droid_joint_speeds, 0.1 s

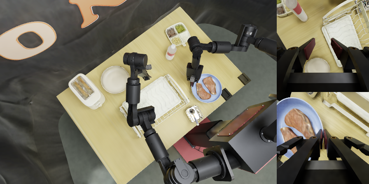R joints -37 80 60 -77 63 111 -59, 326 -67 72, -30 6 -95, 81 55 -22, 4. L joints 9 81 -75 -52 -57 113 68, 547 156 226, -12 -31 -94, -89 46 -4, 49. Camera 270 433 1475, 17 -12 -98, -62 -79 -1

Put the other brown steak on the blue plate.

[0.07, 0.06, -0.01, 0.12, -0.03, 0.03, 0.02, 1.00, 0.00, 0.00, 0.00, 0.00, 0.00, 0.00, 0.00, 0.40]
